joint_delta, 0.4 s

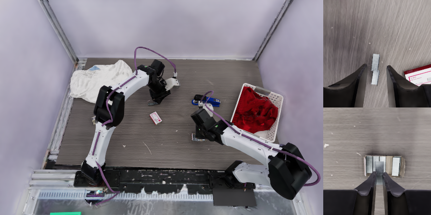R joints 40 69 36 -30 18 36, 211 -170 59, 53 4 -85, 0 -100 -5, 11. L joints -31 134 114 -53 19 43, 414 28 46, 6 -42 -91, -97 -23 4, 29. Camera -166 -1 948, 50 2 -86, 1 -100 -1

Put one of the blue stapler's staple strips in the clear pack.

R504517482502517495496 L495502498507487504501
